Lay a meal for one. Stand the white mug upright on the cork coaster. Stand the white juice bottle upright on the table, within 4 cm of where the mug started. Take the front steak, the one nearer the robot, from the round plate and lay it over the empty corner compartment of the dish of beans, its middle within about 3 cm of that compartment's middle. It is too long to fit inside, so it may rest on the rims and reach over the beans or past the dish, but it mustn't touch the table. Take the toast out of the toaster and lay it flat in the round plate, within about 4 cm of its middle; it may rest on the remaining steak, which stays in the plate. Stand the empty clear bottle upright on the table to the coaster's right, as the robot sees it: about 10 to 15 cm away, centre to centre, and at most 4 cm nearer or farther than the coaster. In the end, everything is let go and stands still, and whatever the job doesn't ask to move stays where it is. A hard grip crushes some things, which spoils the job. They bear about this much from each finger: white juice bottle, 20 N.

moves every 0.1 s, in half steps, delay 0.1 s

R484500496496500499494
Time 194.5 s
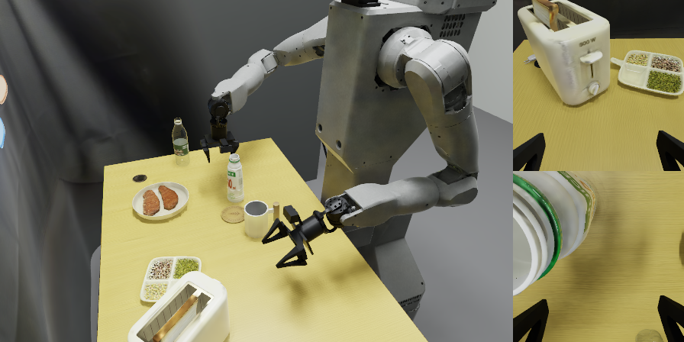C535 R466677525499600499406499466089e511620623 L508675405414537464463503593089e654663467

R470500489492498497494
R437500479487498495488 L501496503
R420502469481496493488
R394508464476496491492
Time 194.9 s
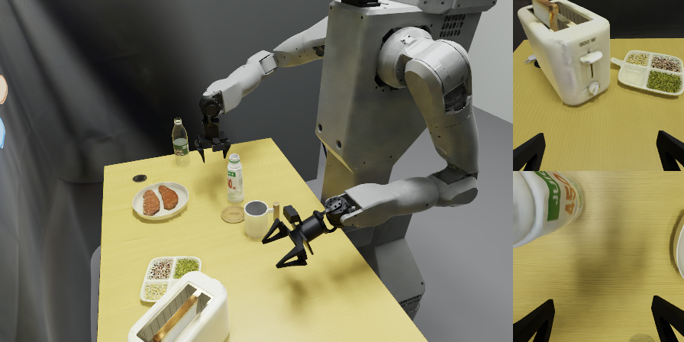C535 R457677524503600493406500466076e509621621 L508675405414537464463503593089e654663467

R379510465474496490500
R371520468474496490500e456516433
R375524470472496490500e453514425
R380526478476496491500
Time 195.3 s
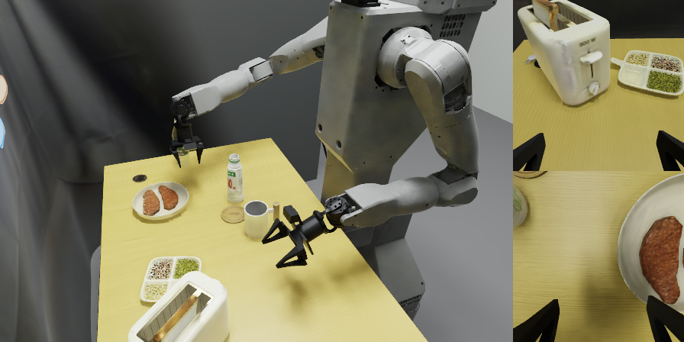C535 R436680520510597478407501463071e504625612 L508675405414537464463503593089e654663467

R390534480477496492500
R427546478485498495500
R458552476491500497500
R486544480494498498500
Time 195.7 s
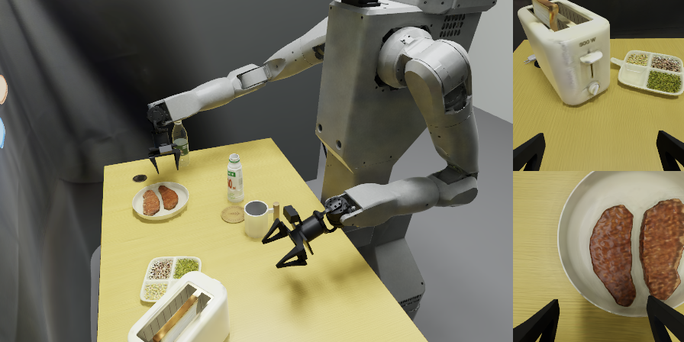C535 R414688520516592464408501461071e497628597 L508675405414537464463503593089e654663467

R497534484
R500514487
R500502489
R500498489
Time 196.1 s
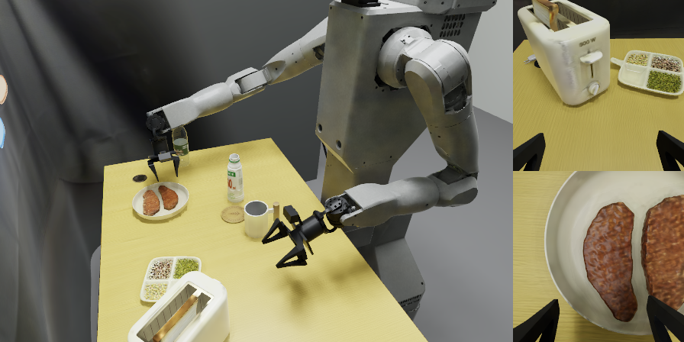C535 R413694519517591463408502461071e496630593 L508675405414537464463503593089e654663467

R500498489
R500498489
R500496489
R501498492
R499498496
R499498497
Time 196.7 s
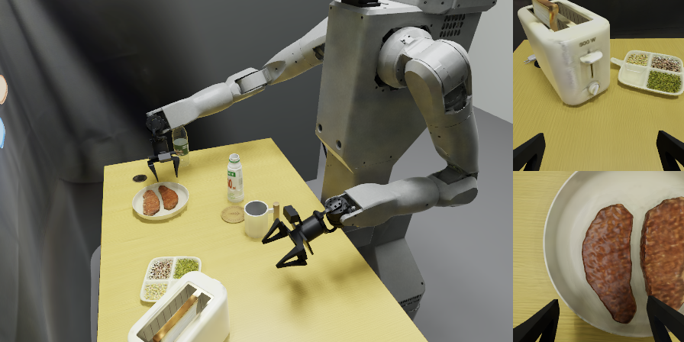C535 R413695518517591463408501461071e496630593 L508675405414537464463503593089e654663467

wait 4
Re487476512
Re474452525
R493492508e468436529
R479482516e466428530
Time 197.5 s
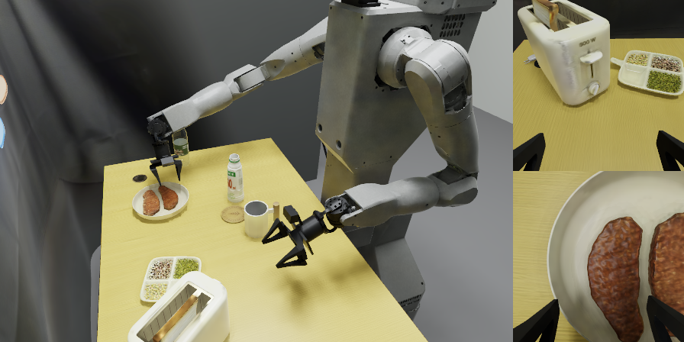C535 R416697515519591463409502459071e494626594 L508675405414537464463503593089e654663467

R481480512e463422527
R487488506e465422521
R494494506e465422515
R497498509e466420513
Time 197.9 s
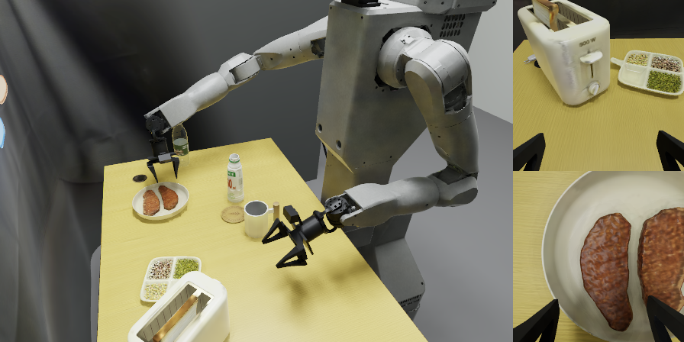C535 R414694515517591463409501459071e489616597 L508675405414537464463503593089e654663467

R495500513e473432511
R495500515
R500502513
R505508510
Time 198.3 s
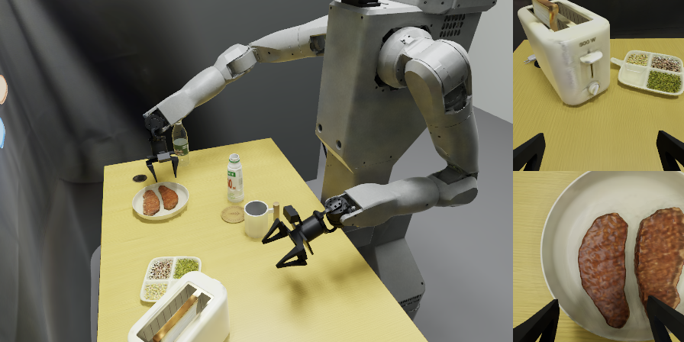C535 R412692515516591462408500460071e485608598 L508675405414537464463503593089e654663467

R507514509
R509512505
R504506501
hold
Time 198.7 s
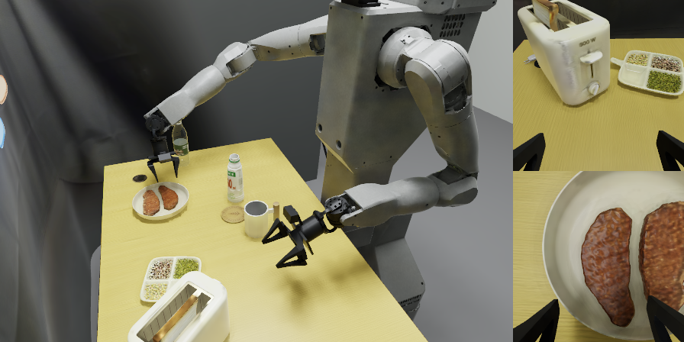C535 R413694517517591463408501460071e484606599 L508675405414537464463503593089e654663467

hold
hold
R504506501
R504504501
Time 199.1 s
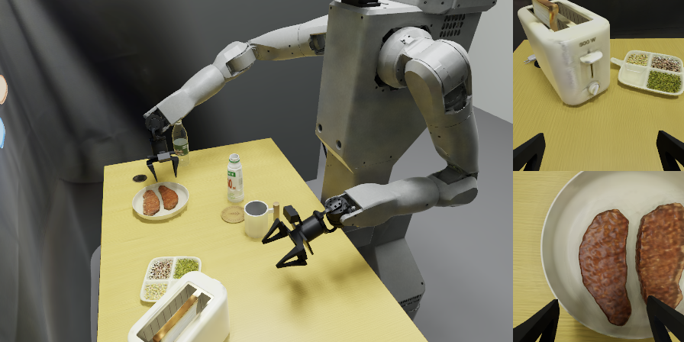C535 R413694517517591462408500460071e484605599 L508675405414537464463503593089e654663467

hold
hold
R502512494500498500500
R504522489500496500500
R510540478500492500500
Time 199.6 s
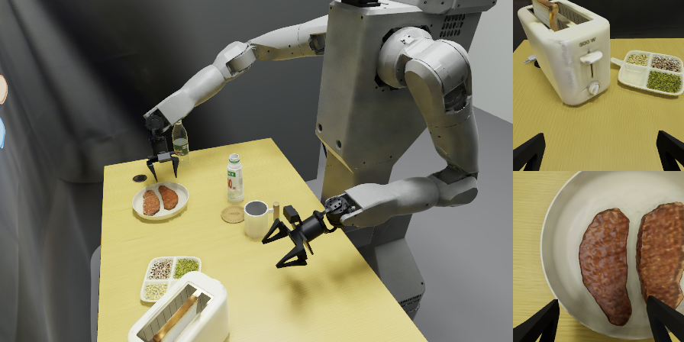C535 R412694517516591462408500460071e484606598 L508675405414537464463503593089e654663467

R518556468501490498500
R518554468501492498500
R516548474
R508540484
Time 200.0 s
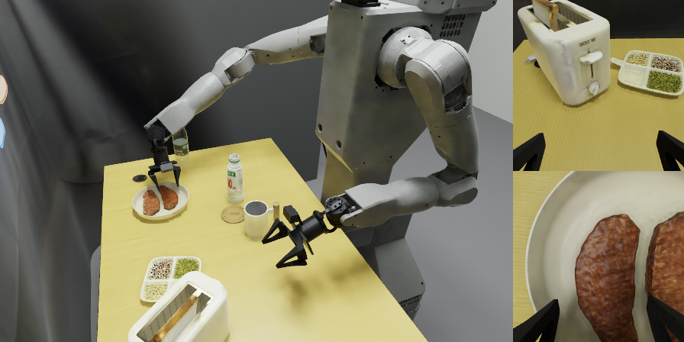C535 R415704512519591463410500456071e483610593 L508675405414537464463503593089e654663467

R505538491
R504530495
R507526492
R507516492500498500494e506518489
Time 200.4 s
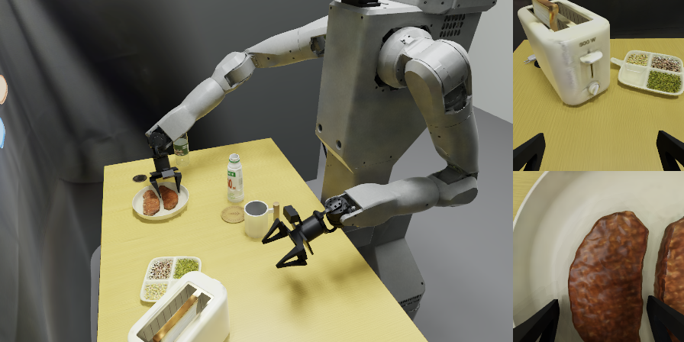C535 R415709512518591463410500456071e484613590 L508675405414537464463503593089e654663467

R505508493500498500494e505514493
R506504496501498498488
R504504499501498498488
R504502495500498500488
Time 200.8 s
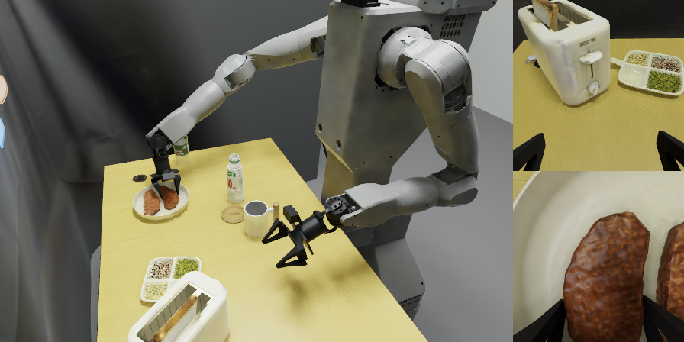C535 R415711511518591463410500456060e484615589 L508675405414537464463503593089e654663467

R503502497500498500488
R503500497500500500494
R503500497500500500494
R499494496500500500494
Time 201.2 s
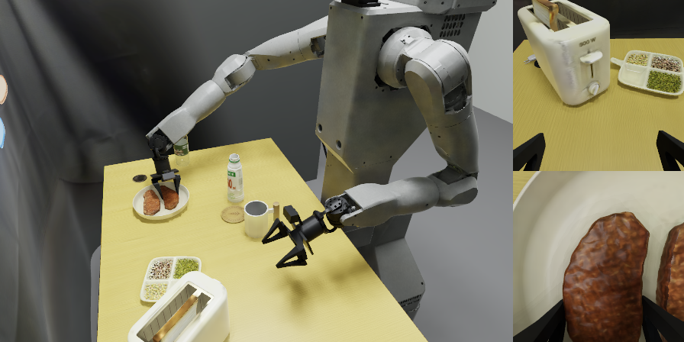C535 R415711511519591463411500455058e484615589 L508675405414537464463503593089e654663467

R492488497500500500504
R492476497
R495464496
R492450497
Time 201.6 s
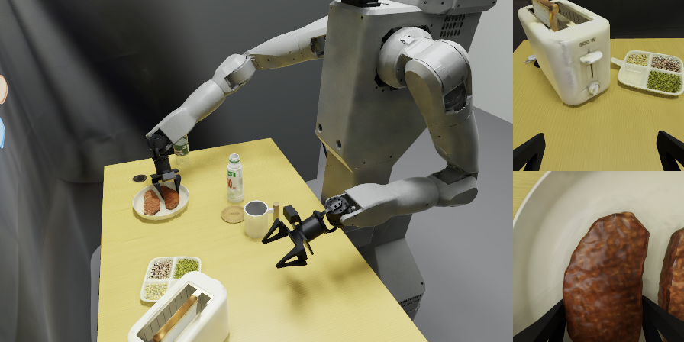C535 R416711511520591464411501455059e484615588 L508675405414537464463503593089e654663467

R490440503
R488452509
R490466511
R495484507
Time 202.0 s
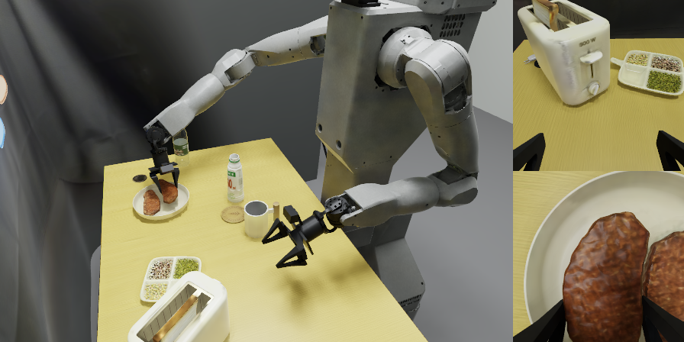C535 R415701509519591464411500454059e483611592 L508675405414537464463503593089e654663467

R499494504
R497496503
R499498504
R499498504
R499498504
R499498504
R499498504
hold
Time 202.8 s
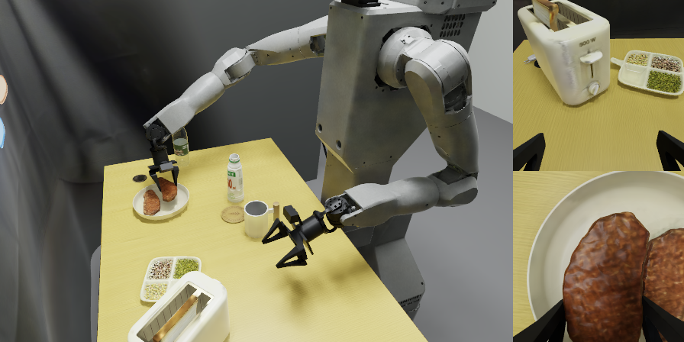C535 R415700510519591464411500454059e483610592 L508675405414537464463503593089e654663467

hold
hold
hold
R504496482500502500500 L497496497494504498466
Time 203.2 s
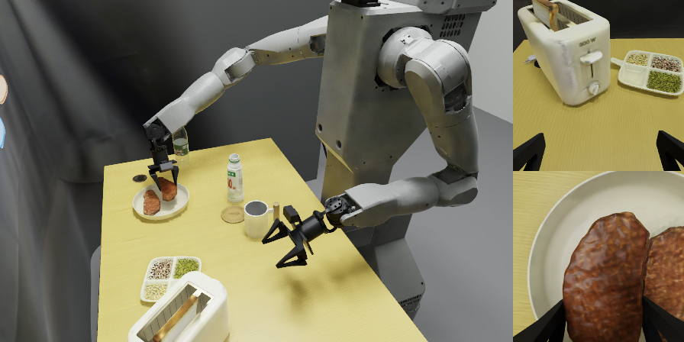C535 R415700510519591463411500455059e483610593 L508675405414537464463503593089e654663467

R509492469500504500500 L492494493488508493466
R521486437498508499500 L486488486475514487480
R527482414496510501500 L479478482466520483500
R535478391494510500500 L474472478461522484500
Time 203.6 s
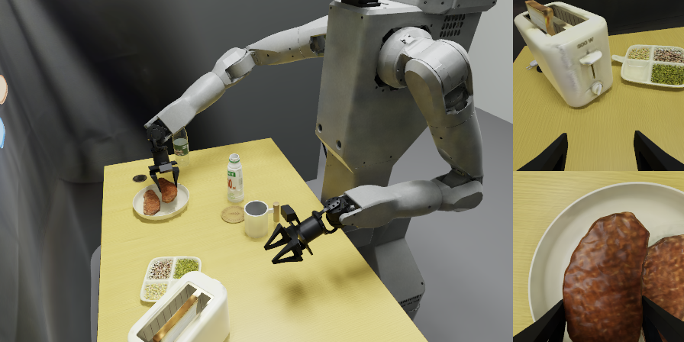C535 R416699507517591463409501459059e483610592 L508675403415538465467513594053e655663461

R527488425496506499500 L480478480471516487500
R529488425498506499500 L475476480466520483500
R531486413498512499500 L470474476453528477500
R536480394496514499500 L463466472442534473500e484464320
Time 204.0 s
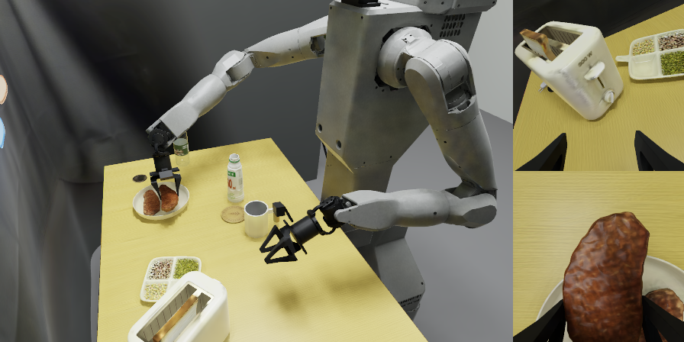C535 R421695488514590460405500468059e482612587 L503671400415541468484539591054e655662440

R546482378496512499500 L462458459432538469500e475446293
R549484375496512499500 L457454455425542467500e462428276
R545490380496512501500 L452452455418546462500e450408263
R543498386496514499500 L451448448411548457500e438386252
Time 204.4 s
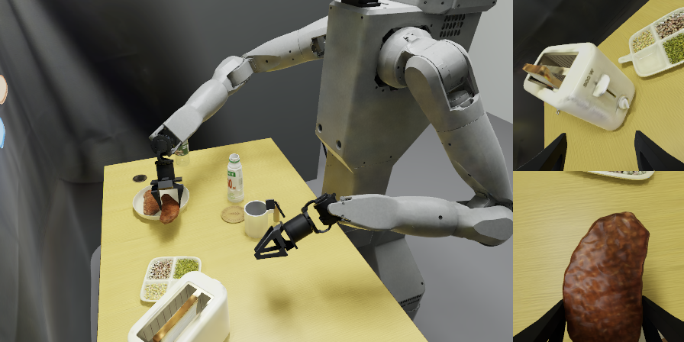C535 R427690467509590456402499479059e481615578 L499666397414543471504562579054e652657418

R543504392496514499500 L446444438406552453500e421362242
R545506393496512499500 L441442428399558449500e405340238
R544510397496512499500 L436444417398562440500e388320240
R540512400496512499500 L432442405394566434500e373308252
